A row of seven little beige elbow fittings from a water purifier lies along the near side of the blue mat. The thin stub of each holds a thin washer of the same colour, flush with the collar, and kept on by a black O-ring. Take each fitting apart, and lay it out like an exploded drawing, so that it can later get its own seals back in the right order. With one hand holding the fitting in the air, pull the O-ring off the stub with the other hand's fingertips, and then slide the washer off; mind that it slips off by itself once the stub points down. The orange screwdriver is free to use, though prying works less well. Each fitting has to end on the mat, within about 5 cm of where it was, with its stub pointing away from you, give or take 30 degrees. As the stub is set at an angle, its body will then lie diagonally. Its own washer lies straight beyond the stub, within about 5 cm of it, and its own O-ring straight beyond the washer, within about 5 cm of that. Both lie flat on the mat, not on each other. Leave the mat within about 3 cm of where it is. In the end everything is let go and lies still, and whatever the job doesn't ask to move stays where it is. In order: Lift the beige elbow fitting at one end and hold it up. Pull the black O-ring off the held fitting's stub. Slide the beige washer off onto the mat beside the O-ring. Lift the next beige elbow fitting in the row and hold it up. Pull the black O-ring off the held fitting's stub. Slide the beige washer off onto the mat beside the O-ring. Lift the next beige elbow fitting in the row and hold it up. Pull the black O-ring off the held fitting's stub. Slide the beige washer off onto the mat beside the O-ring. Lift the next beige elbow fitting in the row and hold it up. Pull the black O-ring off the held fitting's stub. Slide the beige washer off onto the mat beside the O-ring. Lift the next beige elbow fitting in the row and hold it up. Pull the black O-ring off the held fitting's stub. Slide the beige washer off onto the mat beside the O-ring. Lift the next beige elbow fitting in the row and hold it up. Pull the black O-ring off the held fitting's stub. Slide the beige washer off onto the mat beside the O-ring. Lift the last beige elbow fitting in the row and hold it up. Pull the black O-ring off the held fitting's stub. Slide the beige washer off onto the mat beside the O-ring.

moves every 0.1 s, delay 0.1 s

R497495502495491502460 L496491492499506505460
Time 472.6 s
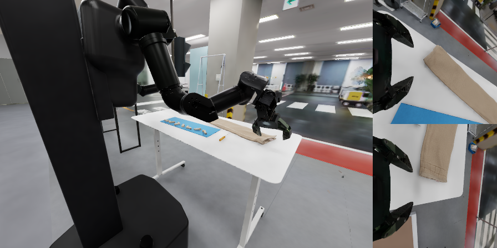C519 R607577406545584529567489427095e500524376 L492576584556582512477529407095e404518508

R494491503491482503460 L492483484497511509460
R482486508487472504460 L486477472498514510460
R468486515485466506460 L479480459498514510460
R457486522487465505468 L474488448497513509470
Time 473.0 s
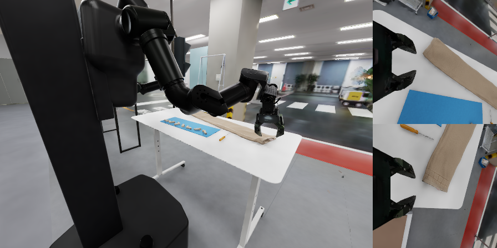C519 R601573410531590530586486452057e505520368 L488569574547588500460521411055e401517510

R449488526490466504478 L472493445497512508480e465510495
R443493529492469505488 L471497444497511507490e461508495
R443495530494471505495 L470500443497511506500
R444497532496473504500 L471504441496510505500
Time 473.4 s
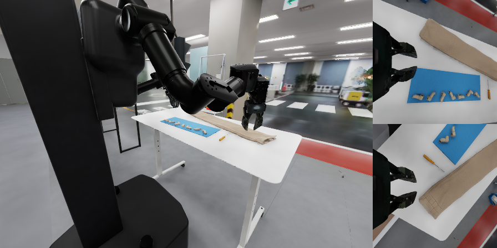C519 R581568421511595528599489497032e507514358 L477566552536593489444512418031e388521507

R443498531498475504500 L471506442496510505500
R442500532499476505500e506490490 L472507444497509505500e463498497
R442501531499476505500e509489492 L473508446497508505500e463494501
R444502530500477503500 L476509458498508504500
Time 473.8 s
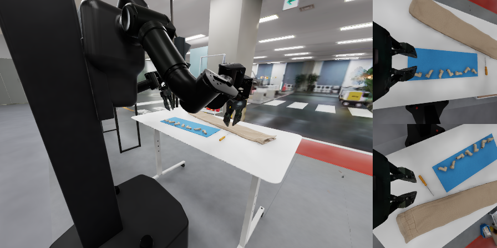C519 R558567434495596527595496532031e508513355 L466567529529594480434504425030e376523503

R442503533502478504500 L483508466497506503500
R443506532502479505500 L490505483498503501500e486492508
R446506531503480504500e507498508 L497502494e490488515
R457505525503484503500e509495505 L498500502
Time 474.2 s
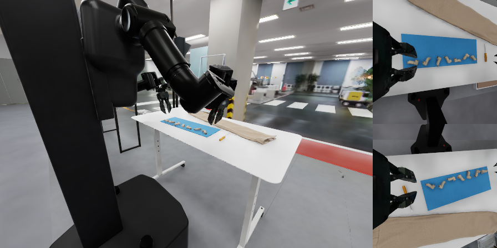C519 R536569446482595525581499559031e508513356 L461570518525594475429500430030e369521503

R469504517502488502500
R484502509501494501500 Le498494508
R494500504 Le498494508
L499499502
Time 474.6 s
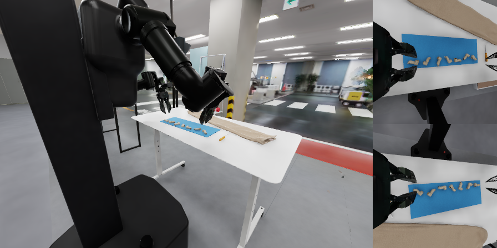C519 R525570452476594525572500569031e510512358 L461570518524594475429500430030e367519506

hold
hold
hold
R500501501501489496500 L507498496499507496489
R500501501503478492500 L513496491497515491489
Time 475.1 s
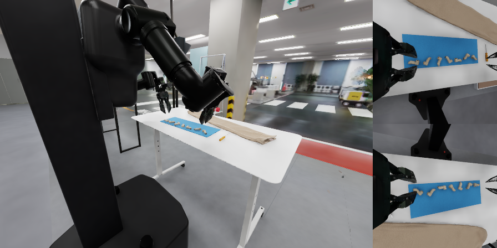C519 R525570452477594524570499572031e511512358 L461570517525593474427501432029e367518507

R503502501503469490500 L527493485497517489492
R504502501503464488500 L538491480497516488500e517498510
R506503502504463488500e521480503 L551490469497516487500e529500509
R505504502503462488500e520482508 L553491469498515488500
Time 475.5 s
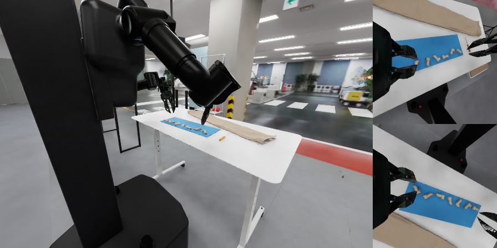C519 R525570453481596520529486595031e516506358 L474567510532588464414512451020e372518509

R506504502502462489500 L556492465498514489500
R506504504502462489500 L556493465498513489500
R507505504501462490500 L555496466499512490500
R505505505501461491500 L553498468499510491500
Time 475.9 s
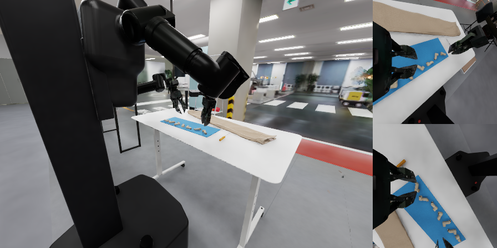C519 R526572454486598513471483594031e523501364 L496564496538581455409525468020e387520508

R506504506501461491500 L542499474499508492500
R506504506500461492500 L532501481499506494500
R504505506500461493500 L516502491500503498500
R504505506499461493500 L506500496
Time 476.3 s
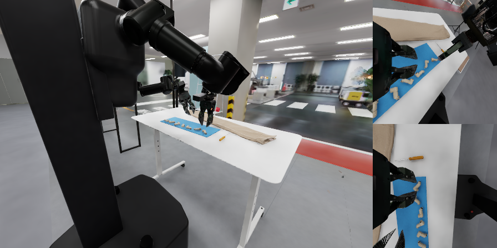C519 R528575455492599507422489562031e527499377 L511564487541577450409534477020e399520506

R503505505498461493500
R502504506498460494500
R501503505498466496500e521459521
R507501500497466494500e521456516
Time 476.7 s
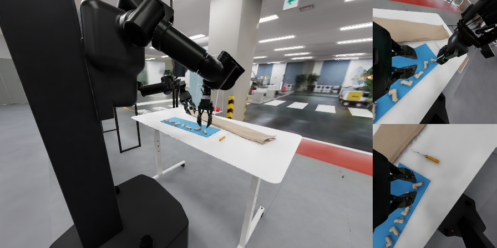C519 R527578457496600503401496515031e530496390 L512564487541577450409534478020e400520506

R508500497497477495500e512471510
R506499498499488497500e506486504
R504499499500497499500
hold
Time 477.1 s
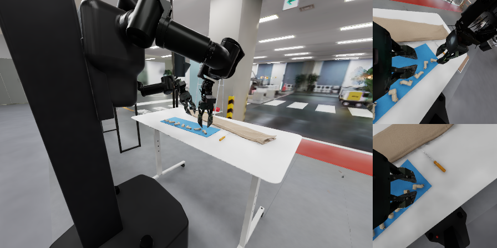C519 R529578457500600500400500490031e534486393 L512564487540577450409534478020e401520506

hold
hold
R502508499
R503516498500502500500
R501518497
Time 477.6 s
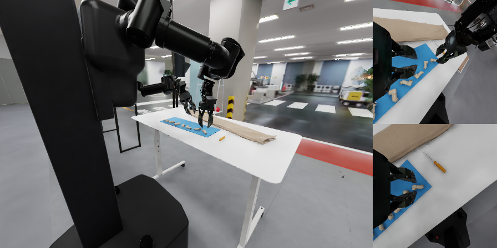C519 R529580457500600501400500491031e534486393 L512564487540577450409534478020e401520506

R499517497e503493502
R498512499e504488504
R502506497
R501502499500500500469
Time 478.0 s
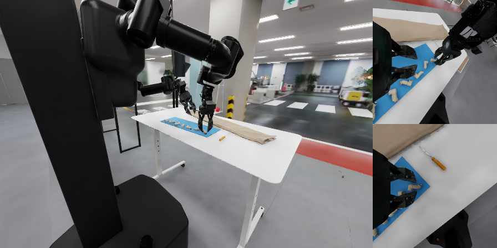C519 R529585456500600500400500492031e535485394 L512564487540577450409534478020e401520506

R500501500500500500469
R501500500500500500477e503491503
R500500500500500500486e503491503
R500500500500500500486
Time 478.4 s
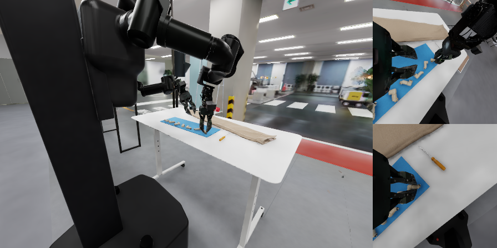C519 R529586456500600500400500492015e535483394 L512564487540577450409534478020e401520506

R500500500500500500486
hold
hold
R499491500
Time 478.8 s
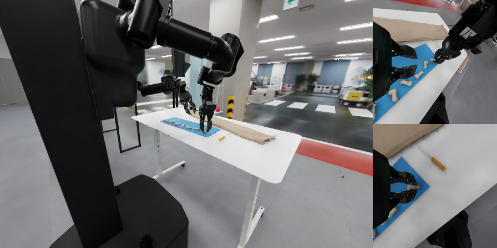C519 R530586456500600500400500492015e536483394 L512564487540577450409534478020e401520506

R499482500
R501480501502508502490
R502483502504516504490e505487487
R504487501505527507490e505489478
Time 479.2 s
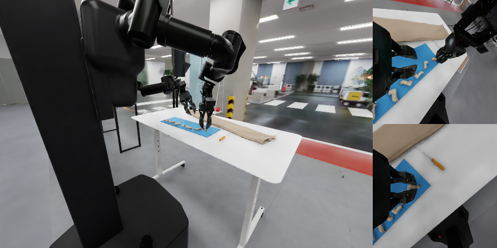C519 R528580456497600502400498499015e536481392 L512564487540577450409534478020e401520506

R506487499504534509490
R507489498504537512490
R505490498503536513490
R506492498501536514490
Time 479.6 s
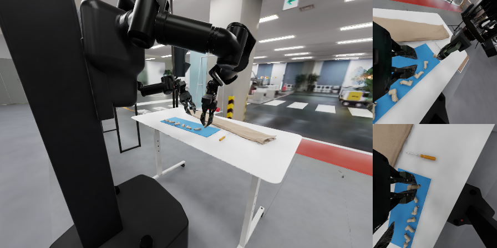C519 R529575457486598513412482544015e537478381 L512564487540577450409534478020e401520506

R505493499501536515490 Le497497505
R506495498499535516490 Le497497505
R506496497498534517490 L499501502
R507497499497534518490
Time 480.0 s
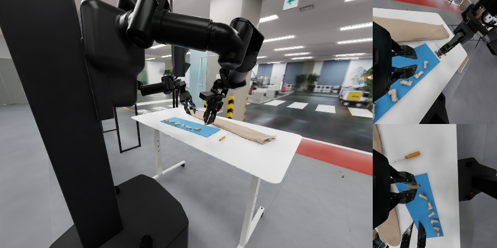C519 R531571457473593524451466580015e536478371 L512564487540577450408534478020e400519507

R507498497496534519490
R507498498495532520490e493508484
R506499498494531520490e493508486
R506500499493531522490
